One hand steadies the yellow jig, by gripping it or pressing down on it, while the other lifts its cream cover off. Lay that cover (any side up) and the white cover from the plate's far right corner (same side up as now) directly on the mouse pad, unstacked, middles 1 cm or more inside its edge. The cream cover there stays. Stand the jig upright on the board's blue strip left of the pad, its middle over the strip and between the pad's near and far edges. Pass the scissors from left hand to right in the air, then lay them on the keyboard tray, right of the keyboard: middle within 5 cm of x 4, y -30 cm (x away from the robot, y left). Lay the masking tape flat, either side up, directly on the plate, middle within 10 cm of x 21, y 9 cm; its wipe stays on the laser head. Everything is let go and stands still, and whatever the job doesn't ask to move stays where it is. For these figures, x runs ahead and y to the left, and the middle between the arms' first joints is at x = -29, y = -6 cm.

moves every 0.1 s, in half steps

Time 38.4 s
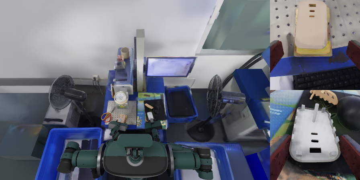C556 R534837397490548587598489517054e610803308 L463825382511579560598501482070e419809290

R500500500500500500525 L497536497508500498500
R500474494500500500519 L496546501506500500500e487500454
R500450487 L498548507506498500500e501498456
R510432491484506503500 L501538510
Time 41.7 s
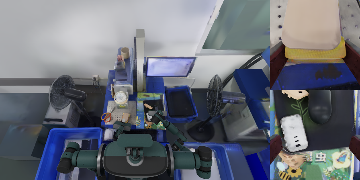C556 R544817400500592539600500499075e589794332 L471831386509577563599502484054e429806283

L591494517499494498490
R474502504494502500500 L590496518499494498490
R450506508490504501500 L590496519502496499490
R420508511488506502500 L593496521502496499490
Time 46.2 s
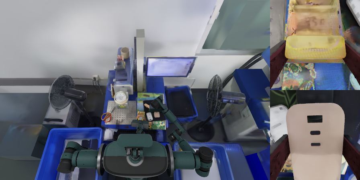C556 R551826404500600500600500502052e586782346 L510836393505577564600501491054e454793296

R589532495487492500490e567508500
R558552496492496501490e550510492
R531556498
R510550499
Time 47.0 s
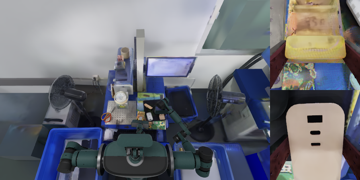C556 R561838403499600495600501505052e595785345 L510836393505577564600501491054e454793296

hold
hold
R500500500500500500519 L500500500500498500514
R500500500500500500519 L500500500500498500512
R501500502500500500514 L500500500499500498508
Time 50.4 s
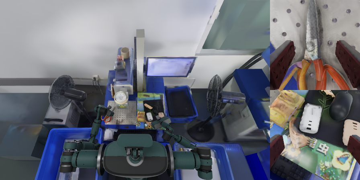C556 R543815385474579556591501542071e613801313 L434837415523591535583500445044e413801322

L501528502
L500516500
L500504500
hold
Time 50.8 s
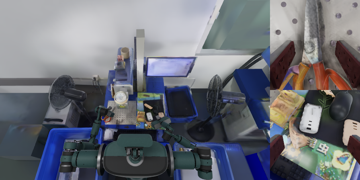C556 R543815385474579556591501542071e613801313 L434840415523591535583500445044e413802321

hold
L500500500500500500460
L500500500500500500460
L500500500500500500471
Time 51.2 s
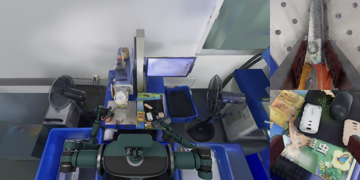C556 R543815385474579556591501542071e613801313 L434840415523591535583500445021e413802321

L500500500500500500480
L500500500500500500480
L500500500500500500480
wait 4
R500498500500500500476 L501470497500504500490
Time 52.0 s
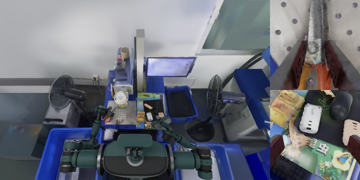C556 R543815385474579556591500542064e613801313 L434839415523591535583500444021e412802322

R500498500500500500476 L503442495500506500490
R500500500500500500489 L512450484500530500490
L523470467500554500490
R476502497501494502500 L523484459500560500490
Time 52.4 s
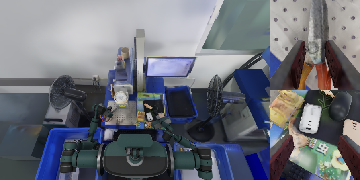C556 R543815385474579556591500542048e612801314 L437831409532591527564500423021e408800326

R449502493503490501500 L523490459500562500490
R421504490503486501500 L523492459500562500490
R401506487503484501500 L523492459500562500490
R391506487503482501500 L523492459500562500490
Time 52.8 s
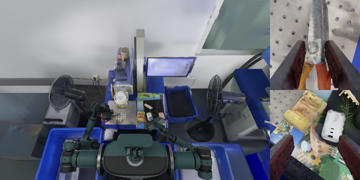C556 R525817383467578554586500552048e604801316 L442829400541591509522500402021e401798330

R389506487503480501500 L523492459499562498490
R388506485503480501500e447488532 L523492459500564500490
R388506485503482501500e445484532 L523492459500562500490
R389504487503482501500 L523492459500560500490
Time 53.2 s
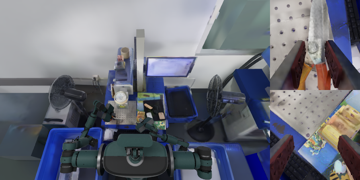C556 R502818380459576550578500563048e592799322 L447828391541591489474500403021e397794336

R388504485501480502500 L521492460500560500490
R388504485501480504500 L517492469500550500490
R388504485503482503500 L514494477500538500490
R390506485503482501500 L506496487500520500490
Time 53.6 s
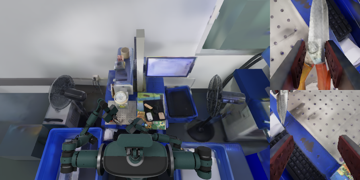C556 R478820377451575545568501573048e579795326 L450827385535591476444500417021e397791341

R393506486503482501500
R415502489503486501500
R434500492503488501500e464474520
R465500496500494500500e485482518
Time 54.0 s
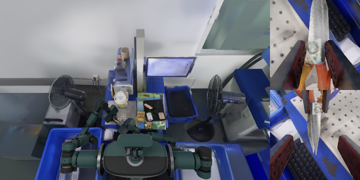C556 R462820374446574541560500580048e569790329 L451826385535591476442500418021e397790342

R492500501
hold
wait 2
R481514514501498502500
R463528529
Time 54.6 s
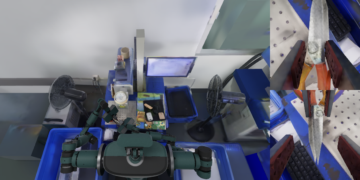C556 R460822376446574540560500580048e568789330 L451826385535591476442500418021e397790342

R465532528
R471530522
R485518511
R494504502
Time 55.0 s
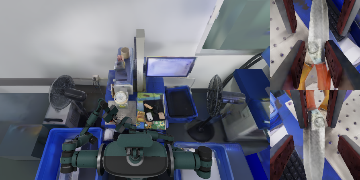C556 R454828380446574540560501580048e563786330 L451826385535591476442500418021e397790342

hold
hold
hold
R500500500502500499460
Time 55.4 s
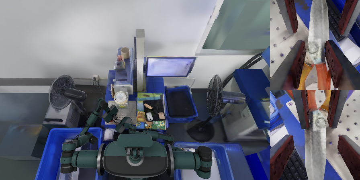C556 R454827380446574540560500580041e563786330 L451826385535591476442500418021e397790342

R500500500502500499460
R500500500500500500467
R500500500500500500479
R500500500500500500479
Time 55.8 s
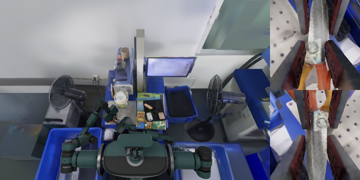C556 R454827380446574540560500580022e563786330 L451826385535591476442500418021e397790342

R500500500500500500479
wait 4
L500500500500500500519
L500500500500500500519
L500500500500500500513
hold
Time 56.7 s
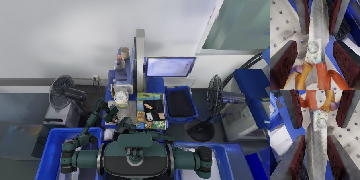C556 R454827380446574540560500580022e563786330 L451826385535591476442500418039e397790342

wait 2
L494480506
L485460511
L471438520500494500500
L458424526499490498500
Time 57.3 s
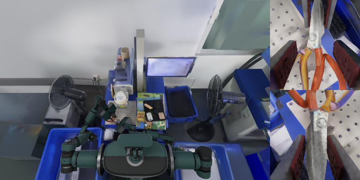C556 R454827380446574540560500580022e564787330 L446817387536590476445500417039e396787345

R527498500 L448426533499482496500
R554496498500504500490 L442434535499474496500
R585496496499508498490 L448450529499474496500
R605492494497508499490e587528504 L457462522499478496500
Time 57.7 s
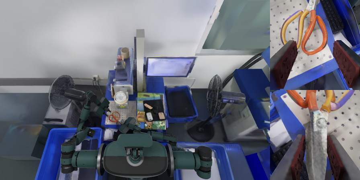C556 R467826379447574542562500579022e573791330 L435804394542589482460500408039e392782349

R616494496497510499490e595526501 L478482511499490498500
R618494494499510496490 L495494504
R619494485497510497490
R618494481497512499490
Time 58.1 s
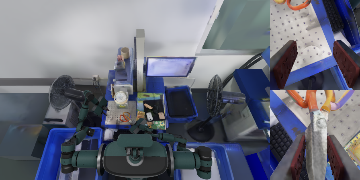C556 R491824377451575544567500574022e593796327 L433803395543589483463500407039e391782349

R616496476497514499490
R614496468497514499490
R611496460497514499490
R609498455499514496490
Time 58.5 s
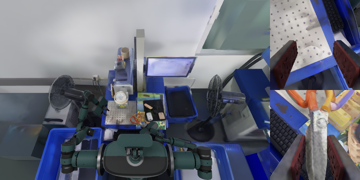C556 R515823370457576548575501566022e610800317 L433803395543589483463500407039e391782349

R608500449499516496490
R606500445497516499490
R603502442497516499490
R603504442497518499490
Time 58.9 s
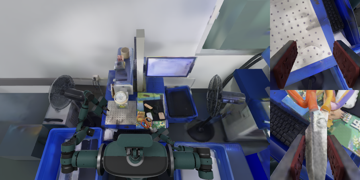C556 R538823358464577552583501556022e626800301 L433803395543589483463500407039e391782349

R596512432495518497490e579476418
R591522425492518496490e574468416
R576532417490518495490
R565540414489518493490
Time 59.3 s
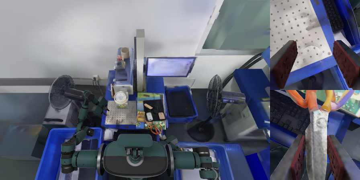C556 R556828343474581552590501544022e640794283 L433803395543589483463500407039e391782349

R546538427490514495490
R532532442490512495490
R515516468495506497490
R503504491
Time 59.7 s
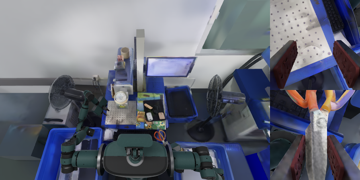C556 R561833333479585549593501538022e643791274 L433803395543589483463500407039e391782349

hold
hold
hold
R500520500500502500490 L498472501499488498476
R502538499 L498444501499478496476
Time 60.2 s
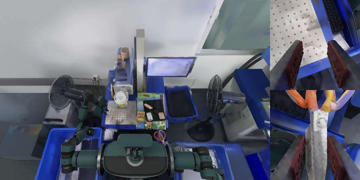C556 R561836333479584549593501537022e643790274 L433799395544588485468500405022e392781350

R504560499499504498490 L498412501499470496489
R504576499497506499490 L500390500499462496500
R500578513499506498490 L503382497501462497500
R500578525502506499490 L506380494501464497500
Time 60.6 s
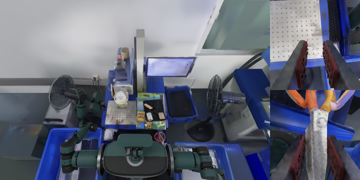C556 R562852334483585549594500533022e643790274 L433776394548587497496499400016e397774356

R496556545506506500490 L510378493501464497500e511438543
R495532563509506501490 L514378491501466497500e501428544
R490518568509506503490 L517380488502468499500
R492514568509504503490 L523378486503468501500
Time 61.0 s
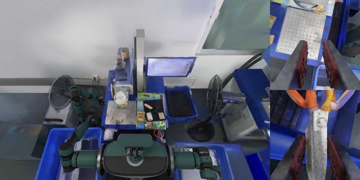C556 R561858345484582554596499529022e641793278 L436754392549587509521498402016e401761364

R491512564509502503490 L547392489503470501500e518412536
R494512559511502503490 L571406492503472501500e511416528
R494510552512502505490 L594452497501478504500
R495508550512500505490 L614486503501484504500
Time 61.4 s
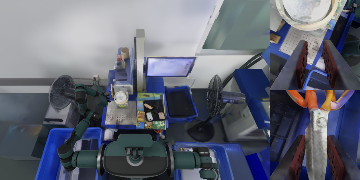C556 R559861359482577562596500527022e638795283 L453736391544588520542500409015e409744370

R494514535513500502490 L617506505501486502500e551488501
R496522520513500502490 L615512505501488502500e549492497
R498522507511500503490 L592514506499492503500
R500522500509500503490 L573510504499494503500
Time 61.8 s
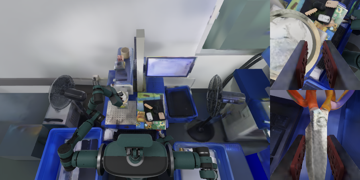C556 R559865363481570569596500526022e637796283 L475738392541588523550500413015e419742369

R500512500 L537504503
L510500499
hold
hold
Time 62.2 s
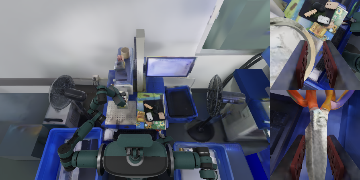C556 R559866363481569570596500526022e637796282 L478738392540589523550500414015e421743369

R499500498500500500514 L497518499
R500500500499500498510 L495536497502502499500
R500500500500500500506 L495536497
L497528499
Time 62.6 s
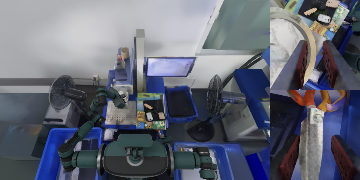C556 R558866363480569570596500527033e637796282 L477744392541588524550500413015e420748368

R501478491 L501520497e508522491
R501456485 L503516497e512520492
R510434472493500498500 L501510497
R514420460489502497500 L499504498
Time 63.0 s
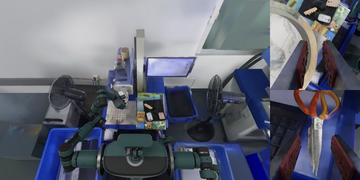C556 R559855358481571568596500527033e639794280 L477746392541588524550501413015e421750367

R518418452487504498500
R520420450484504497500
R516436459486502496500
R511450467489502497500
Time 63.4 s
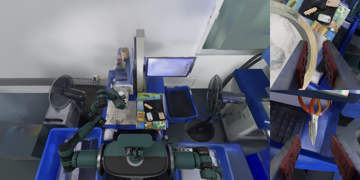C556 R563840349484578561597500525033e641792277 L477746392541588524550501413015e421751367

R507474483
R503494495
hold
hold
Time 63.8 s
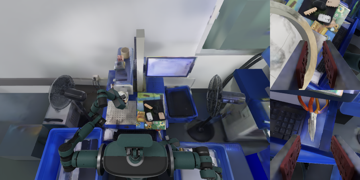C556 R563838348485579559597500524033e641792277 L477746392541588524550501413015e421751367

L500502500500498500484
L500500500500498500484
L500500500500500500492
L500500500500500500492
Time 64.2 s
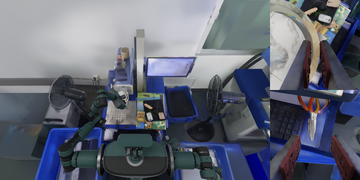C556 R563838348485579559597500524033e641792277 L477746392541588525551501414008e421751367

L499502498500500500492
hold
hold
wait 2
L500482500
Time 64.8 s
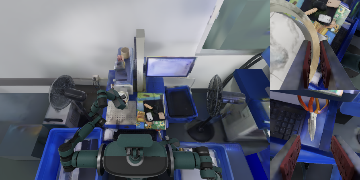C556 R563838348485579559597500524033e641792277 L477746391541588525550501414008e421750367

L500464500
L500456500
L500456500
L502474499
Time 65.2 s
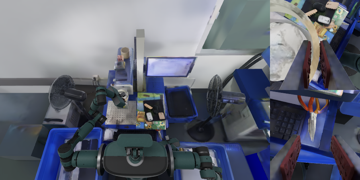C556 R563838348485579559597500524033e641792277 L477738391540588525550501414008e423744368

L502492499
hold
hold
hold
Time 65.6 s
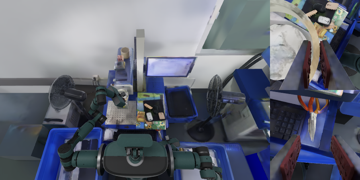C556 R563838348485579559597500524033e641792277 L477738391540588525550501414008e423743368

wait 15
L472498505500498500492
L444498509498494501492
L411496516498488501492
L390496518500486500492
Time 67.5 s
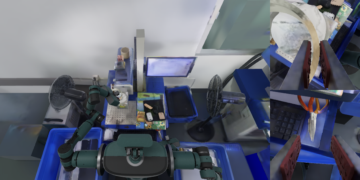C556 R563838348485579559597500524033e641792277 L463737394539588526555500417008e416744369

L382502519500486500492
L380506519500486500492
L405546518501488502492e407542492
L430586516501490502492e404574476
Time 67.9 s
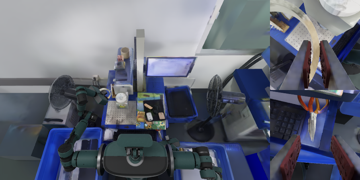C556 R563838348485579559597500524033e641792277 L442743397536588530563501422008e401751368

L462612512
L490622507
L499626504
L499628504
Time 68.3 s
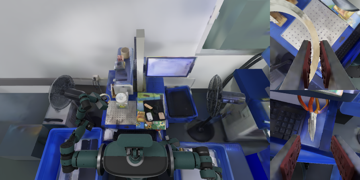C556 R563838348485579559597500524033e641792277 L439768400536588531564501423008e391771358

L504628505
L506626504
L512626505
L518624505
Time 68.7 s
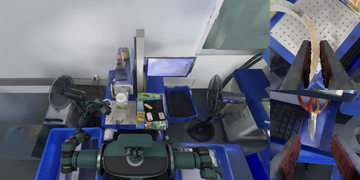C556 R563838348485579559597500524033e641792277 L441794401536588531564501423008e386787344

L530620503
L541618504
L554612504
L563606505
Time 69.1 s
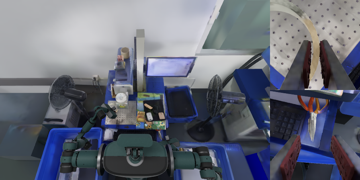C556 R563838348485579559597500524033e641792277 L451819403535589531564501423008e388796333

L552596504
L537588503
L519572500
L508558498
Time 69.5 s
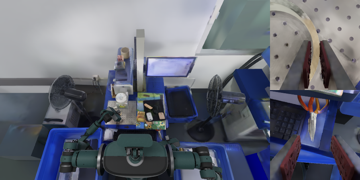C556 R563838348485579559597500524033e641792277 L457834404535589530564501423008e392800327

L502530499
L500508500
hold
hold
hold
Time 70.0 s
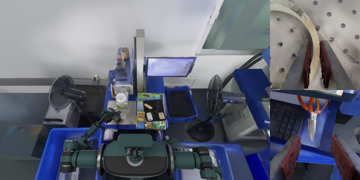C556 R563838348485579559597500524033e641792277 L457838403535589530564501423008e392800326

L500500500500500500522
L500500500500500500522
L500500500500500500513
hold
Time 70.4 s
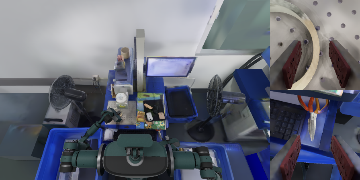C556 R563838348485579559597500524033e641792277 L457838403535589530564501423029e392800326

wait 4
L497472499
L497442499
L477420486
L454410473
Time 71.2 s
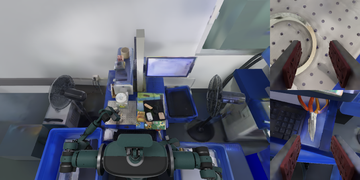C556 R563838348485579559597500524033e641792277 L454825401535589530563501423029e391799329

L451428472
L461444477
L479472488
L495494497
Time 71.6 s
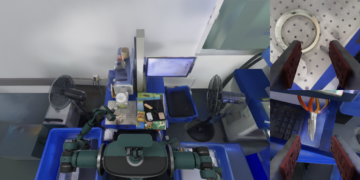C556 R563838348485579559597500524033e641792277 L448815398535588531564501423029e387797330

hold
hold
hold
hold
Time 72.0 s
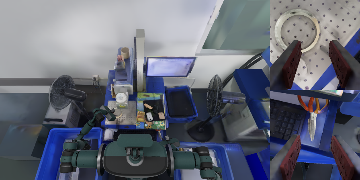C556 R563838348485579559597500524033e641792277 L448815398535588531564501423029e386797330

hold
hold
hold
hold
